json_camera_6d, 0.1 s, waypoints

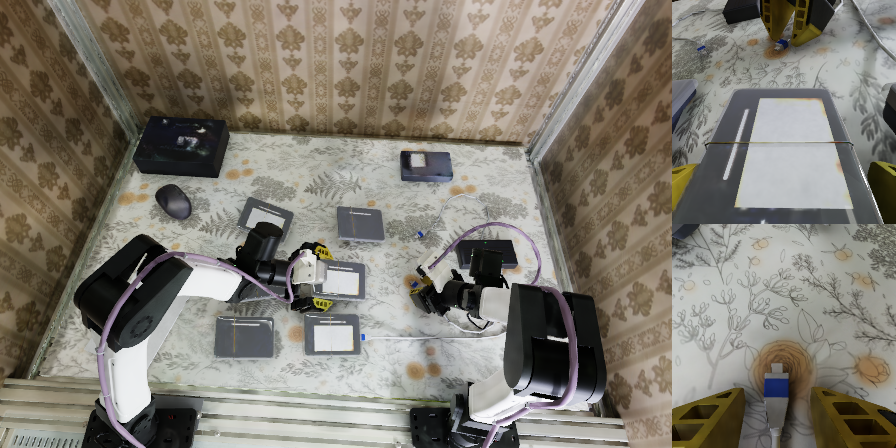R 193 144 941, -54 -3 84, 67 -61 41, 36. L -18 125 908, 88 20 43, -2 92 -38, 92. Camera 884, 1 -53 -85
{"right": {"position": [0.193, 0.144, 0.941], "rotation": [-0.506, -0.789, -0.349, 0.673, -0.614, 0.413], "gripper": 0.036}, "left": {"position": [-0.018, 0.125, 0.908], "rotation": [0.469, -0.330, -0.819, -0.021, 0.923, -0.384], "gripper": 0.092}}

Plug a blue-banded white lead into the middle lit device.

{"right": {"position": [0.191, 0.143, 0.943], "rotation": [-0.515, -0.783, -0.348, 0.673, -0.621, 0.402], "gripper": 0.035}, "left": {"position": [-0.017, 0.123, 0.908], "rotation": [0.464, -0.333, -0.821, -0.024, 0.922, -0.388], "gripper": 0.093}}
